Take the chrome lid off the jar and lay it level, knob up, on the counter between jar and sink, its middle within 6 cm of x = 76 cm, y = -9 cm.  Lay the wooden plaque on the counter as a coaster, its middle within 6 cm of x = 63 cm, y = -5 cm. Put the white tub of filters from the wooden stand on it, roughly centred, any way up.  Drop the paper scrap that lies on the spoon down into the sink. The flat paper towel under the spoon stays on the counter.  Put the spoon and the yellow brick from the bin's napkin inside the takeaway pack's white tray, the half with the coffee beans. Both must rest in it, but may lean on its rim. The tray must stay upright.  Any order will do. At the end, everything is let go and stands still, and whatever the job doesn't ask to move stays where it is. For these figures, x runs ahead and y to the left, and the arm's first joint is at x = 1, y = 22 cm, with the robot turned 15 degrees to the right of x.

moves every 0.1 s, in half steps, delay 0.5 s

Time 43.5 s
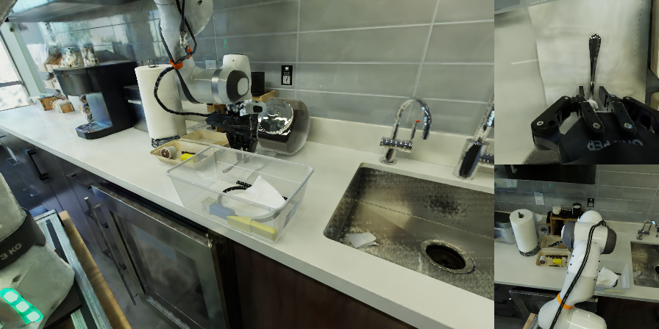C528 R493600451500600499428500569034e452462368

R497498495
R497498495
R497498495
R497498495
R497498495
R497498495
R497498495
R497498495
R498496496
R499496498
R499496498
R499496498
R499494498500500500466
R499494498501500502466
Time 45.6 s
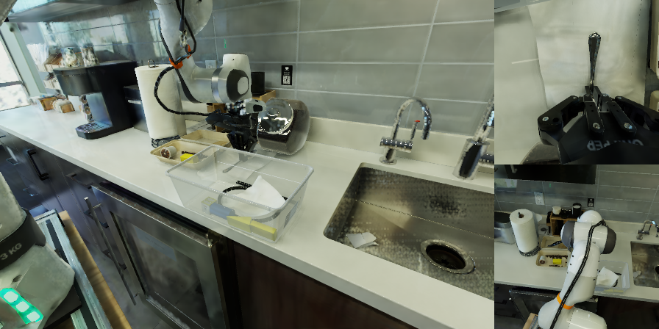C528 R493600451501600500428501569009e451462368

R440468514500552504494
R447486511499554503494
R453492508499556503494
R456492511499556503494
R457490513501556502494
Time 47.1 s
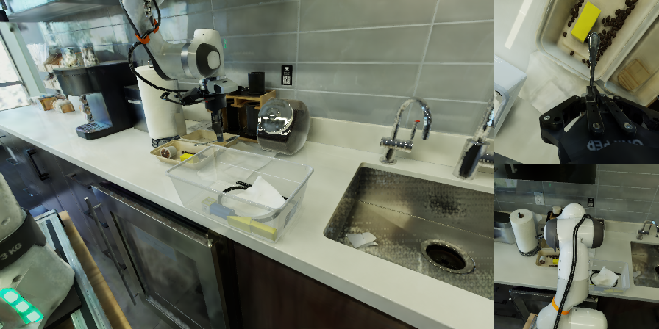C528 R472583459501600500501500600006e436450368

R416524533501544502494
R420534533501538502494
R445536528502526504494
R468550525504518503494
R487556522504510503494
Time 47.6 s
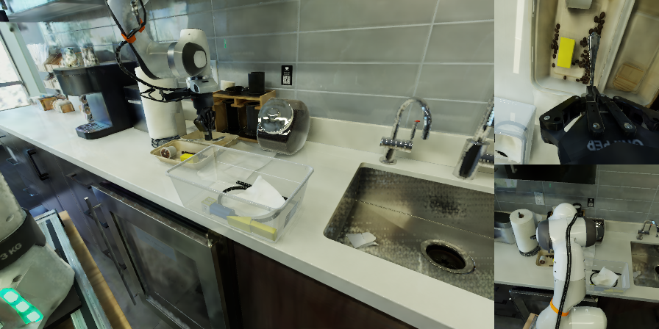C528 R460582463501600499534500594006e430449370

R496560522505508502494
R496558524505506502494
R494548528505504502494
R493540526
R493534526
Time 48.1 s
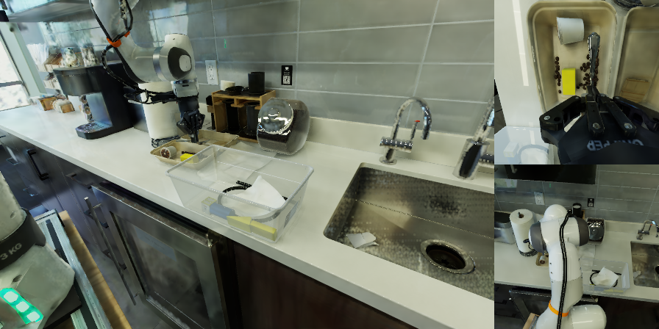C528 R448585465501600498551502586006e424450373

R495532525
R496534522
R495536521
R495534521
R495528521
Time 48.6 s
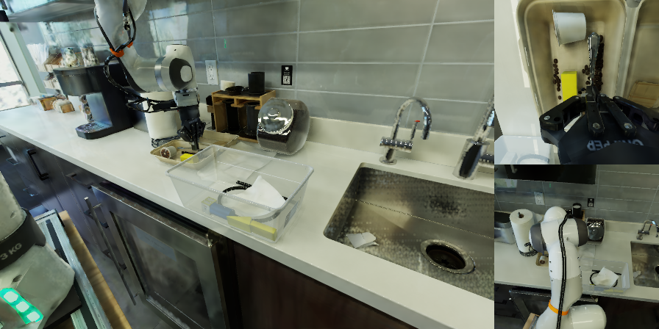C528 R448592464500600497553502585006e425454376

R496522522
R496518522
R496516524
R497516521
R498516519
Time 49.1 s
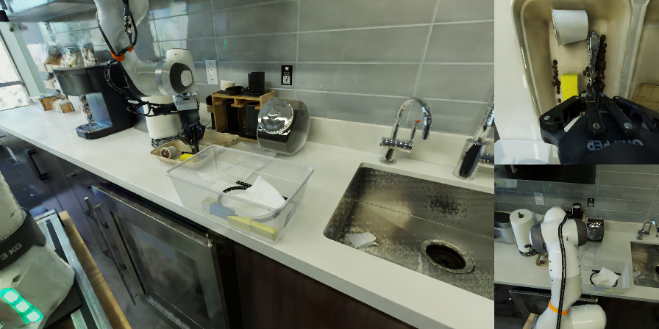C528 R447595463500600497553502585006e425455377

R499512516
R502508513
R502502508
R504500503
hold
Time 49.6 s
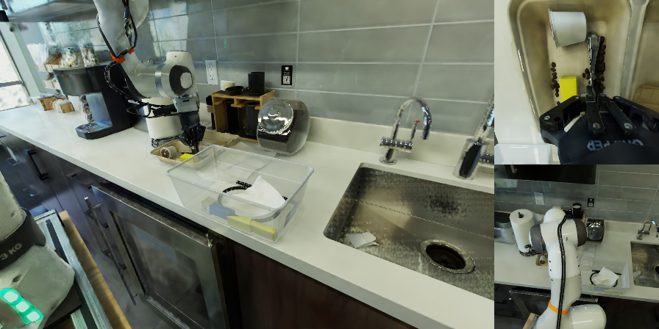C528 R447597464500600499554501584006e425456378

hold
hold
hold
hold
R499498498500500500520
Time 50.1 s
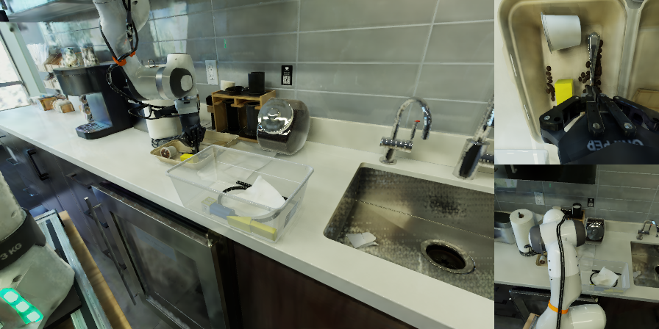C528 R447598467500600500554500584006e424457379

R499498498500500500520
R499498498500500500519
R499496498500500500510
R499456498
R500416500
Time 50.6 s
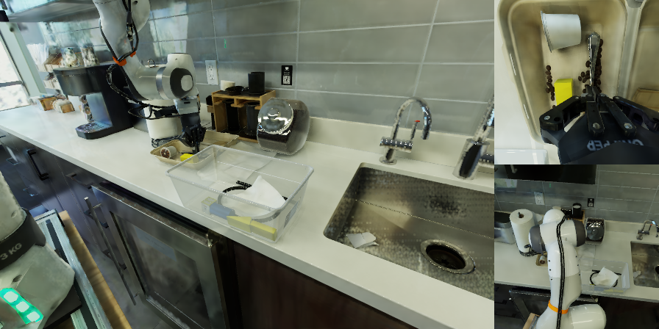C528 R447598467500600500553500585007e424457379

R516396514498502501510
R532390524496506502510
R545414536496508502518
R555446542496510502510
R557474547496510502519
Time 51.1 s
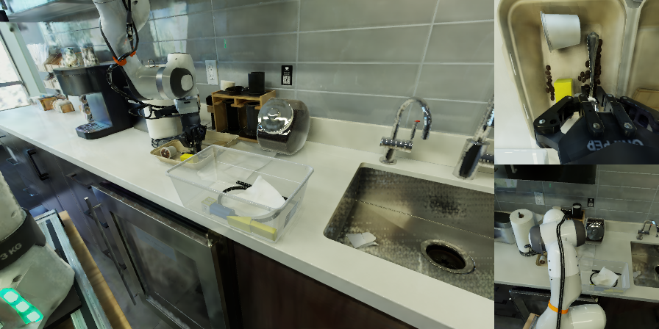C528 R447597467500600501553499585026e424457379

R559492551496510502510
R556502555496510502520
R550506551495508503511
R541506547495508503510
R528504533496506502500
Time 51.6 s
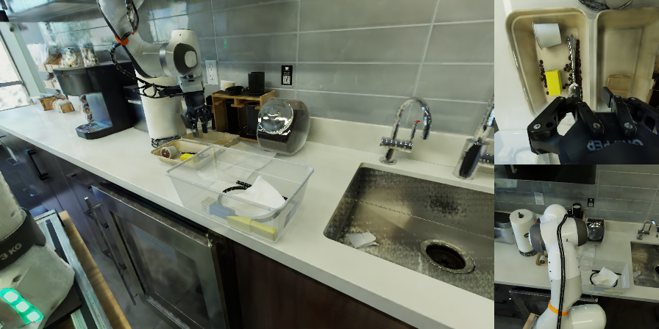C528 R454581474501600502557498582047e425454376

R523502529496506502510
R521500523496506502510
R519500520497506504508
R519500520497506504500
R519500515497506504500
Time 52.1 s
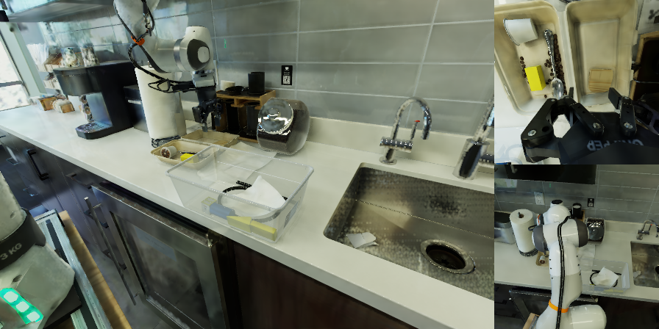C528 R463580482501600501560499580068e428460380

R517500516496506502500
R516500514496506502500
R513500512496504502500
R510500506496504502500
R506500504496504502500
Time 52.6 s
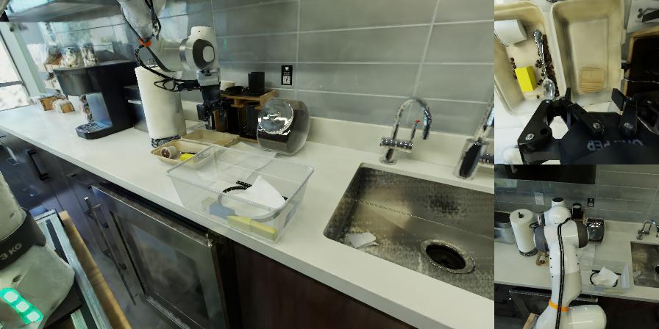C528 R466580486501600501561498579078e429465382

R504500500496504502500
R504500498496504502500
hold
hold
hold
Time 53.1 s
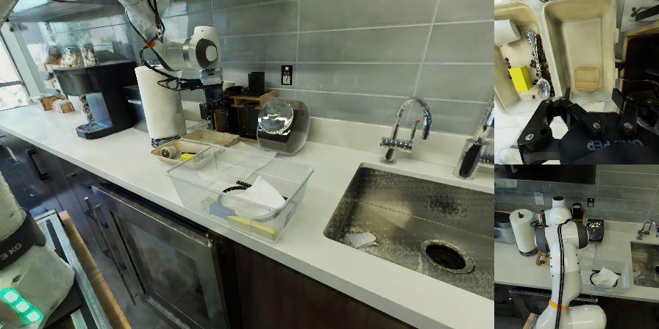C528 R468580488501600501562498579078e430467384

hold
hold
hold
hold
R501524506504502498500
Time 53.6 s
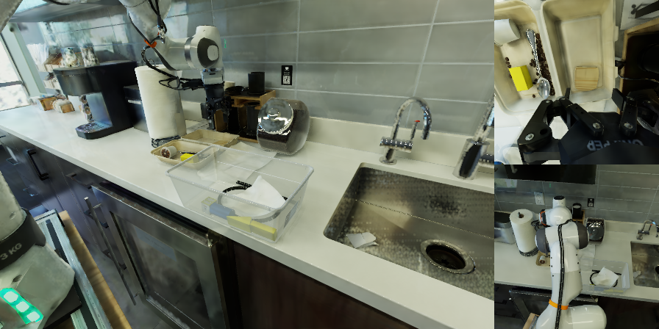C528 R469580488501600500563500578078e430468384

R505548511505504497500
R509572513509504496500
R512580519511504495500
R511566517509502496500
R509556513507500496500
R509542513507500496500
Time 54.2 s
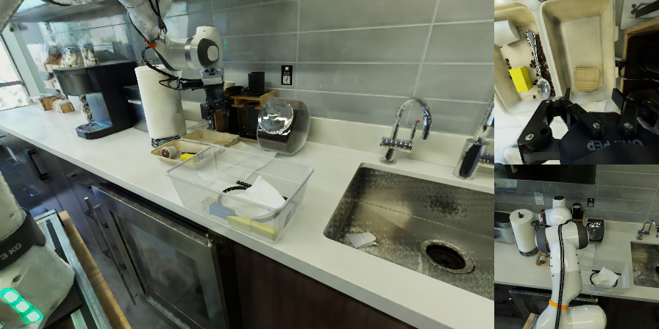C528 R469581488500600499564500577078e431469385

R509534513507500496500
R508530512507500496500
R508526512507500496500
R506522508507500496500
R505520506505500497500
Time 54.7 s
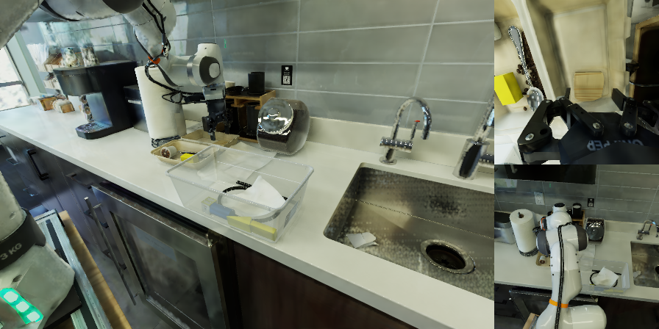C528 R469593489501600501565499576078e431475387

R504518504505500497500
R504518503505500497500
R504514504506500499500
R504510504506500499500
R504506504505500497500
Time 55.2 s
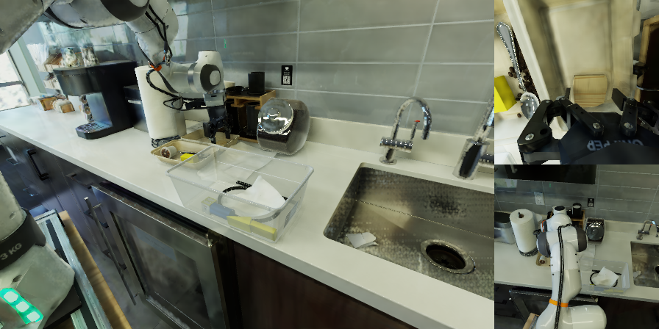C528 R469598489502600502565498576078e432478388

R505502506507498496500
R505502506507498496500
R504502504505498497500
R503504501
R501504497
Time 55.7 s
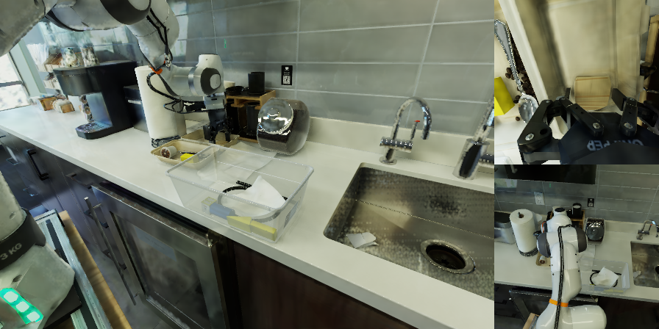C528 R469601488501600501566498576078e432479388

R501504497
R500502496
R500502496
R500502496502498499460
R500502496502498499460
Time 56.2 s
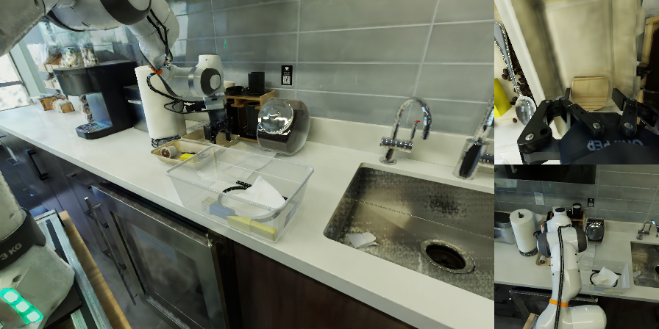C528 R470601489502600503566496575078e432479388

R502504495502498499460
R501506493500498500460
R503506492500498500460
R503506492500498500460
R503506492500498500460
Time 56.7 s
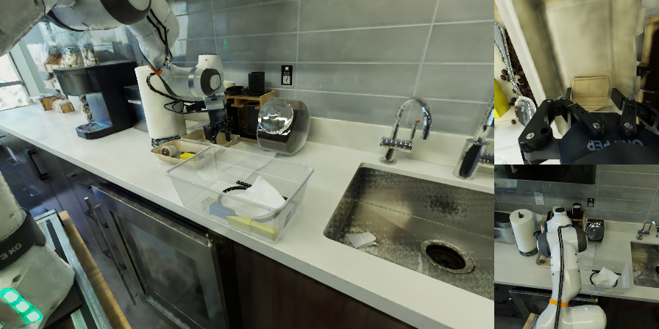C528 R470600490502600504566496575071e432479388

R503506492
R503506492
R503506492
R503506492
R502460490
